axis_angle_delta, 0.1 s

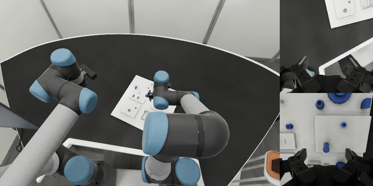R 427 -139 78, 0 0 -100, -43 -90 0, 85. L 328 246 327, 0 0 -100, -67 -75 0, 85. Camera -84 -46 1051, 52 2 -86, 2 -100 -2

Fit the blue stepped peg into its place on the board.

right position: -0.1 0.0 -0.6; rotation: 0.19 0.93 0.31 0.2
left position: 0.0 0.0 0.0
